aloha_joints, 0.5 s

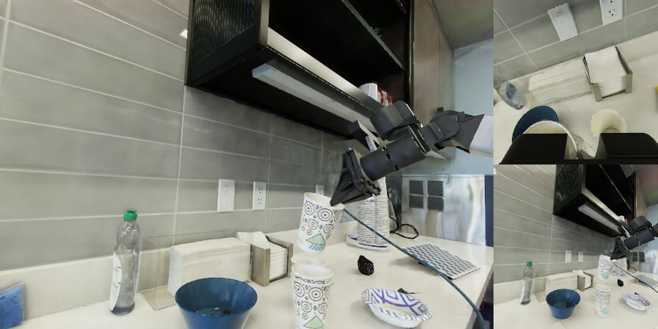R joints 10 106 125 -46 1 20, 493 97 276, 88 13 -45, -1 -95 -30, 3. Camera 166 585 311, 81 -58 7, -58 -81 6
[0.174, 1.850, 2.189, -0.810, 0.025, 0.356, 0.04]

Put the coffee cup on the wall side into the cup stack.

[0.206, 1.836, 2.153, -0.822, 0.055, 0.381, 0.03]
